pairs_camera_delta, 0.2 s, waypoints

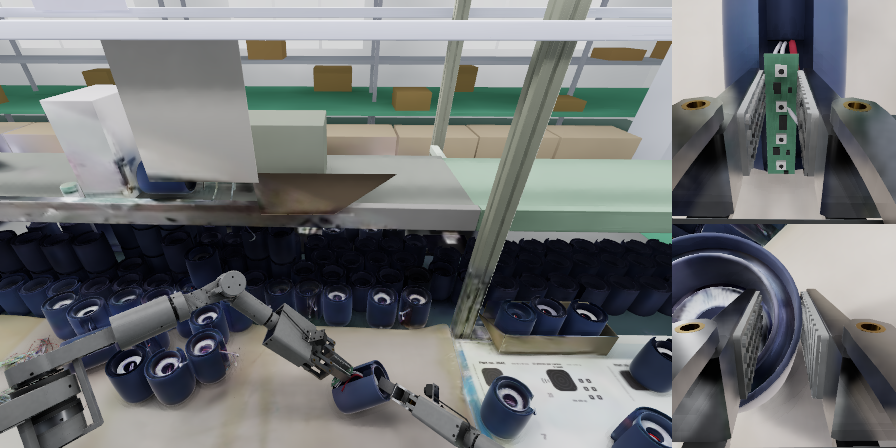R 121 377 743, -62 -9 78, 60 58 55, 19. L 16 332 726, 75 62 23, -11 47 -88, 16. Base. Camera 790, 0 -84 -55

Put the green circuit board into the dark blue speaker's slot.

R: position x=+1 y=+6 z=+1 rotation rx=-0.2 ry=+0.0 rz=-0.5 grip=-19 | L: position x=+4 y=+2 z=+0 rotation rx=+0.0 ry=+0.2 rz=+0.0 grip=-3 | base forward=+0 left=+0 turn_left=+0.0
